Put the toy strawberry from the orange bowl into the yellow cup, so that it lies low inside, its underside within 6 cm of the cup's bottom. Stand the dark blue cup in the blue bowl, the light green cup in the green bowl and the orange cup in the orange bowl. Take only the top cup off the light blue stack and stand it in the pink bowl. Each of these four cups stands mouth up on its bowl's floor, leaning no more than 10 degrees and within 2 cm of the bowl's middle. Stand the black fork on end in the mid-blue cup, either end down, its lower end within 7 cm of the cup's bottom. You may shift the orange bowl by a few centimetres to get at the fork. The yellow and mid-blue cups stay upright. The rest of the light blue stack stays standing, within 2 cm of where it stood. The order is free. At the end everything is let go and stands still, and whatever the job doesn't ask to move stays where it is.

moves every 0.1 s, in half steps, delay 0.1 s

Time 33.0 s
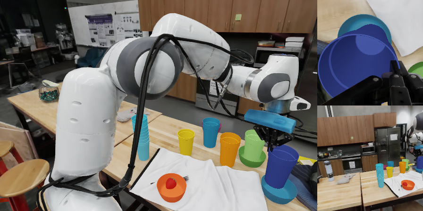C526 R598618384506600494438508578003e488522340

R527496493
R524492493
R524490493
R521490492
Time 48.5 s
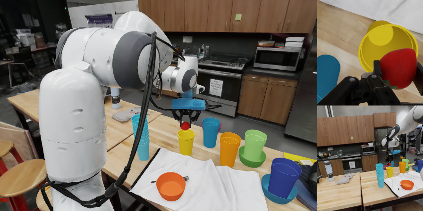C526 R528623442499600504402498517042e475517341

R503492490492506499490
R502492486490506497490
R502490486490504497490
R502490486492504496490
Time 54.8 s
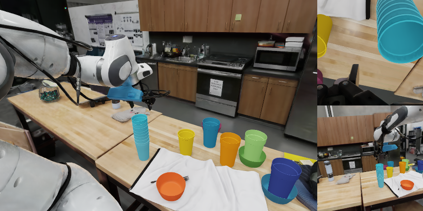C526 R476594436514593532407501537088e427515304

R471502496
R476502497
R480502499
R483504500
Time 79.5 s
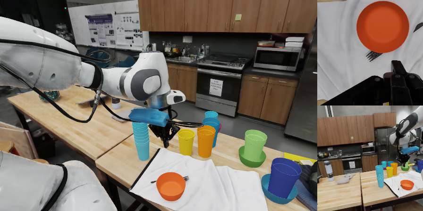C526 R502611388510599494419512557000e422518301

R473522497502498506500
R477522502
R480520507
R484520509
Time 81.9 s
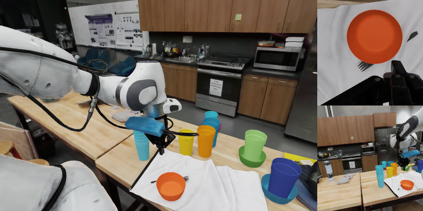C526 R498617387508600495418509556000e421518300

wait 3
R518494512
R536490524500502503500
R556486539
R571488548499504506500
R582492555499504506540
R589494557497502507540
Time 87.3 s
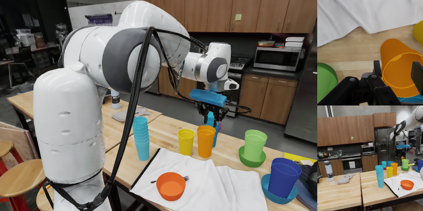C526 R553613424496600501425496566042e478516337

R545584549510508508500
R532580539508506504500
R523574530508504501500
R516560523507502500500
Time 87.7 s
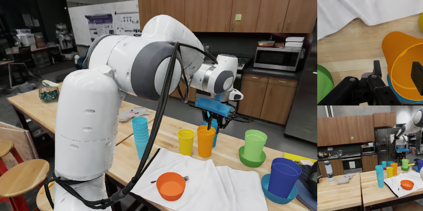C526 R558624429492600504427492568042e486521341

R513546518506502498500
R509534513
R508528511
R507522510
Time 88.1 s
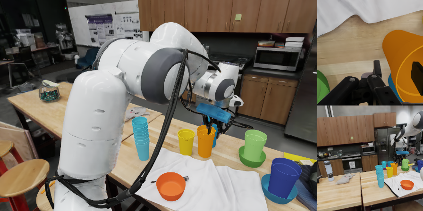C526 R559631430491599505427490568042e490523343

R507520507
R506516505502502496460
R506514505502502496460
R506512505502502496462
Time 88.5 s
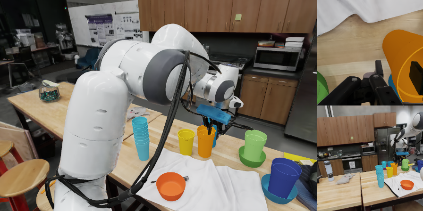C526 R559632430491599505427490568033e490524343

R506512505505500497472
R506510505505500497481
R505510504503500498491
R501508502
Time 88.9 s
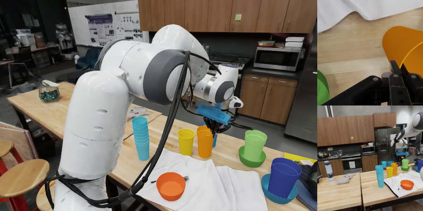C526 R559633431492600506427490568003e491524343

R500508500
R500508500
R499508498
R499508498
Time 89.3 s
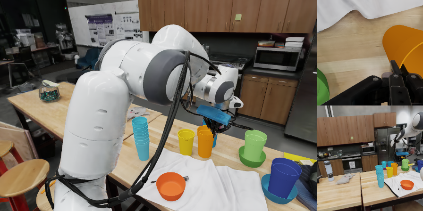C526 R560633431493600506427490568003e490524343

R499508498
R499508498
R501478480
R504446461
R502424430
R495406403
R470408394
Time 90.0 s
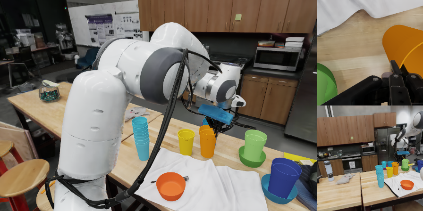C526 R562629428495600507428492569003e488522341

R446416396
R422434406
R406448415501496504497
R399458419501498504497
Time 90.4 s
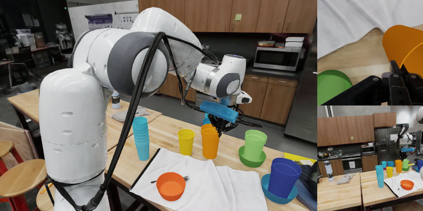C526 R560620415495600506428492569003e479516334

R398462420
R400462421
R403462421
R404460423
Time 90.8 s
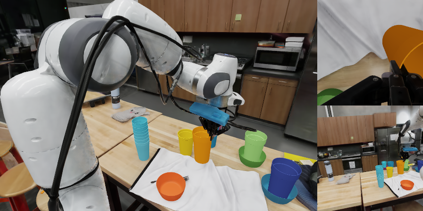C526 R548618406494600505428492569003e466512328

R404460423
R403460424502496503497
R401460425502496503497
R401460428503496505497e383508431
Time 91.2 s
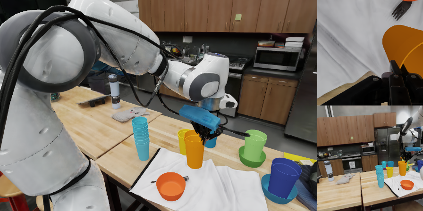C526 R538615395495600505429493570003e452510322

R398462432503496505497e382516426
R398462435505496504497
R399462436505496504497
R419468454505494504497
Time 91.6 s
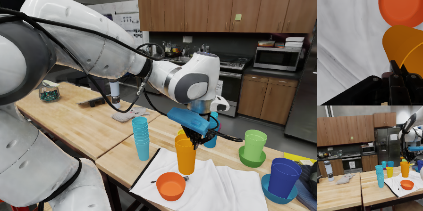C526 R527612386494600504429493570003e439511314

R424478458505494504497
R430488463505496504497
R434494466505496504497
R446492475505496504497
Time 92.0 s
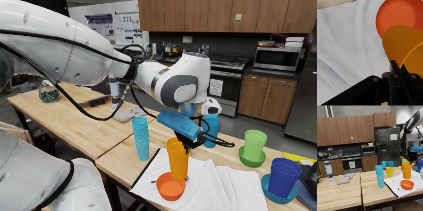C526 R519612379495600504429493570003e429514308

R455498485505494504497
R464502494505494504497
R470506499506496505497
R475508503505496504497
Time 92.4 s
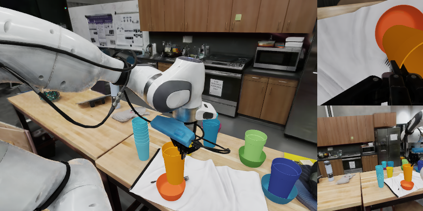C526 R515614375495600504429493570003e425516305

R481506504507496503497
R483506507507496503497
R484504509507496503497
R484502509506496501497
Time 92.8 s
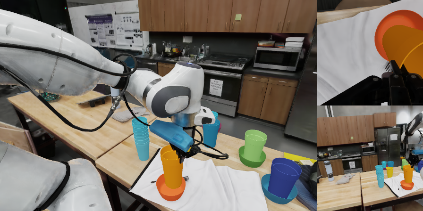C526 R514617374494600504429493570003e424516305

R485498510506496501497
R486492512506496501497
R488488514506496501497
R489486512506496501497
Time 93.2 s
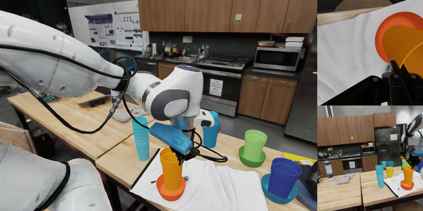C526 R514619374494600504429493570003e424516305

R489486512506496501497
R489486512507496503497
R490488510506496501497
R492488506
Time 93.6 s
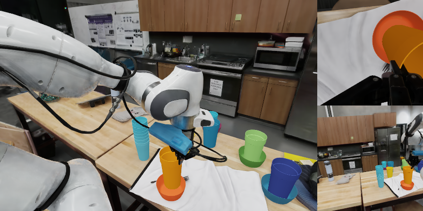C526 R513618375493600506428491569003e424516305

R494492502
R494496499
R493500497
R495502496
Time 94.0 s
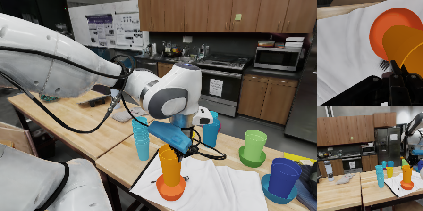C526 R513617376494600507427491568003e423517304

R498502497
hold
hold
hold
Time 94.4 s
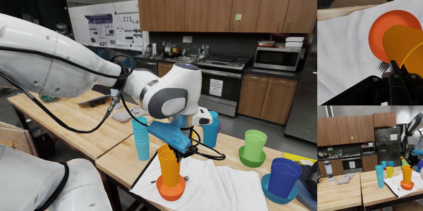C526 R512617376493600507427490568003e423517304

hold
R503520500
R504540502
R506558505
R511568509
R512564511
R514556512
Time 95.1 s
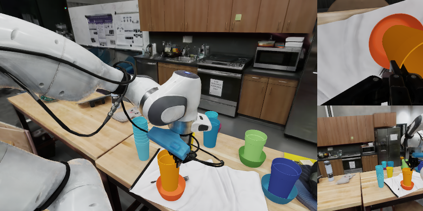C526 R511623375492600506428490568003e425516306

R514542512
R514532512
R512524511
R511520512
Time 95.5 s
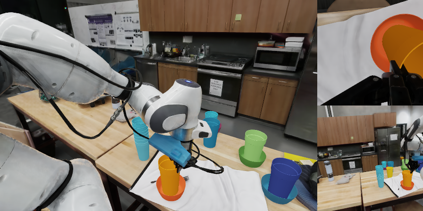C526 R512629375492600506428490568003e428514308

R510516510500500497529
R510512510500500497529
R510510510500500497527
R511510509500500497517
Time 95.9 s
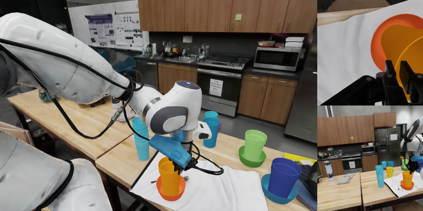C526 R512630376492600506428490568019e429514308

R511508509500500497508
R511508509
R509508506
R506506505
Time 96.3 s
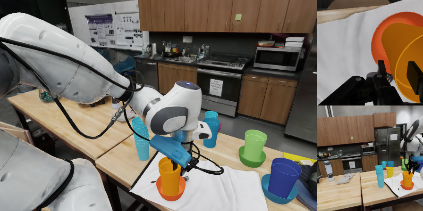C526 R512631376493600506427491568032e430514309

R504502502
R501500502
hold
R501496502
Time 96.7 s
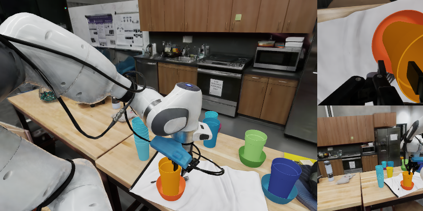C526 R513632377493600506427491568032e431513309

R501460502
R501426502
R500390500496508505500
R499364496491516511500
R512408504485528518500
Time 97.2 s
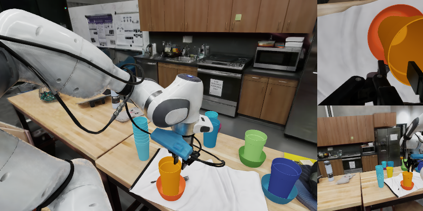C526 R513623379492599507428489569032e430514309

R526462513482534523500
R538518522478538528507
R543554533476538532507
R549568542473540534505
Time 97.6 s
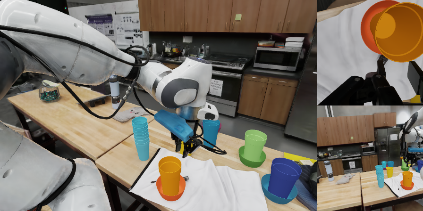C526 R516615383485599505441487580036e434513312

R551568548474540536500
R552566549474540536500
R552564546475538534500
R548568540474538533500
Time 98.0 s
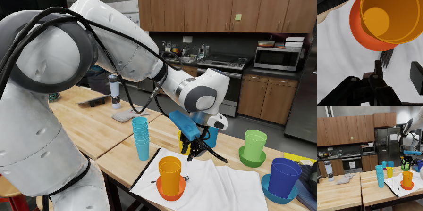C526 R522626390470595501460487591039e455511324

R543572533474538533500
R528552519478526525500
R522550511479524522500
R517544503481522518500
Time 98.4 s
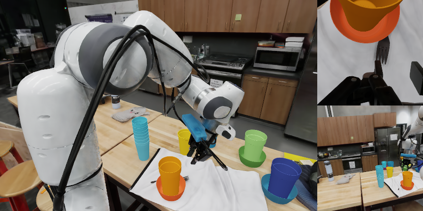C526 R527636397457590500478489597039e474514331

R513540498481522518500
R510528493485516513500
R508526490485512513500
R505522489486512512500
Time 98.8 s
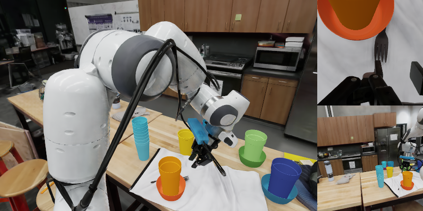C526 R528643399451587500487493599039e483518335

R502518486488510511500
R502516486488510511500
R502514486490510510500
R502514486490508510500
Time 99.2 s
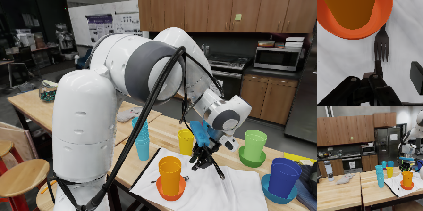C526 R529647399448585500492495600039e488520336

R501514487490508510500
R501512487490508510500
R501506487491506509500
R500500486492506506500
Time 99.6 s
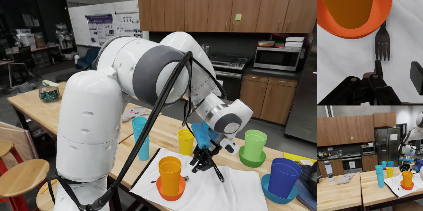C526 R529650399446584500495497600039e490522337

R500494486493504505500
R498492487493504505500
R498490487493504505500
R498492487493502505500
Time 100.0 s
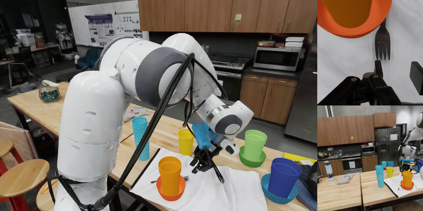C526 R529650399445584500496498600039e491522337

R499492488495502503500
R500496490
R500498493
hold
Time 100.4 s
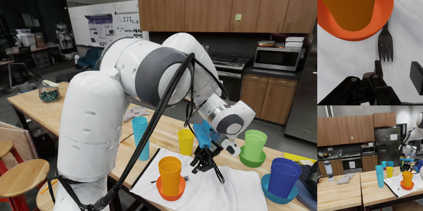C526 R529650398444583499497499600039e491522337

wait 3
R487514499
R476528500
R461546500
R450560501
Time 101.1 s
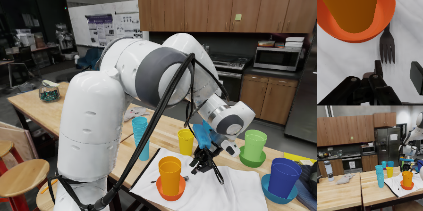C526 R528650397443582498497500600039e491523337

R453564503
R459560504
R467548506
R475540506502504496500
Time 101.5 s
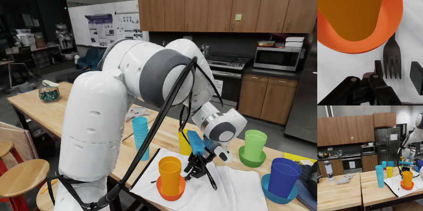C526 R522658396443582496496502600039e492523339

R479532508505504497500
R482528510505504497500
R485524510505504497500
R485520510505504497500
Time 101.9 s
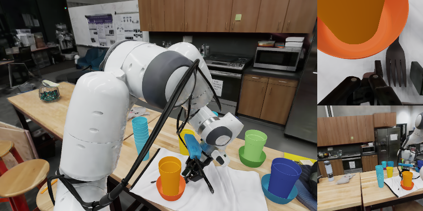C526 R520661396443582496495502600039e493524339

R488516511505504497461
R491514511505504497461
R491512511505504497464
R491512511505504497474
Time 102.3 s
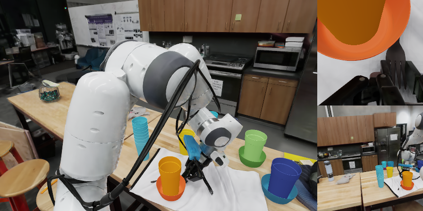C526 R519662396443582496496502600024e493524340

R491510509503504498478
R492508506503502498479
R492506503502500499479
R494506502
